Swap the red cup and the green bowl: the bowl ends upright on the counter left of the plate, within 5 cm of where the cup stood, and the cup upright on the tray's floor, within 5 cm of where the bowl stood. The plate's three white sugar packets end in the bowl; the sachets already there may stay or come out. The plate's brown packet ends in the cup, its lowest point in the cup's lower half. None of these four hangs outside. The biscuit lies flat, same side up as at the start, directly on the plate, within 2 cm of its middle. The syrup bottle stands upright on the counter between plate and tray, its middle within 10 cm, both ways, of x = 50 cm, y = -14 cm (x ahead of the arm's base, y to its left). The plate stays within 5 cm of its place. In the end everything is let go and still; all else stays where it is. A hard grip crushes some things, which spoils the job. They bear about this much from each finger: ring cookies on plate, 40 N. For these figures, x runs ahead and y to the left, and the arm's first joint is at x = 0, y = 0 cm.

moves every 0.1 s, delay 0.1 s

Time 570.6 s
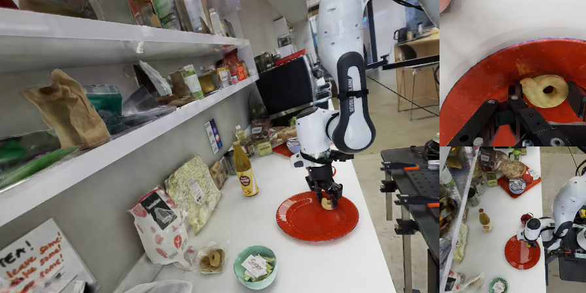C517 R562632415501600500543500410052e612469403

hold
hold
hold
R500491499
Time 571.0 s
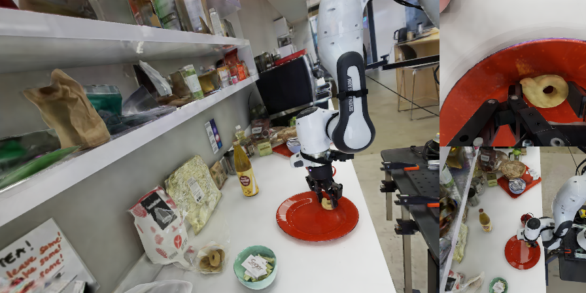C517 R562632415501600500543499410052e612469404

R498483498
R489481494
R481481490
R470486484
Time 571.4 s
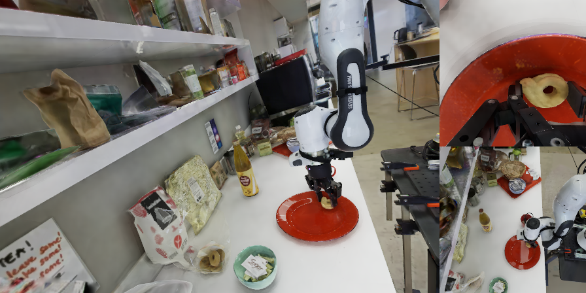C517 R560629414501600499543499410052e613468403

R463491480
R463498479
R465504479
R475513485
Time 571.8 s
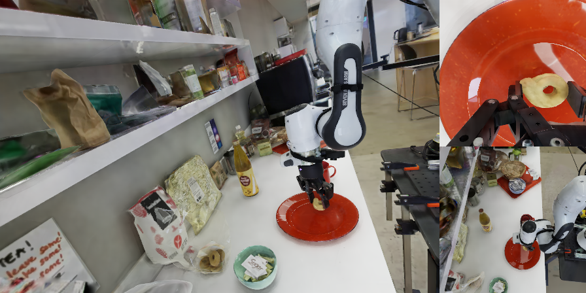C517 R552626410500600499545499411052e613467401

R483520490
R490521496
R493519499
R493514500
